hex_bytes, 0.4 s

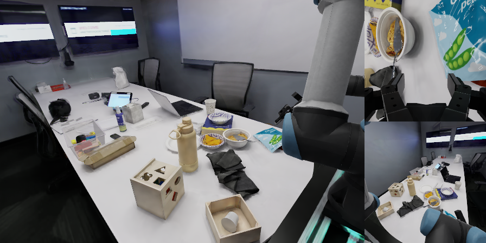R 467 450 829, -64 76 12, 76 65 -3, 58. Camera 589, -4 42 91, 100 9 0

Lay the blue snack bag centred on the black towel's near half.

81C91672A84C8BA92C530
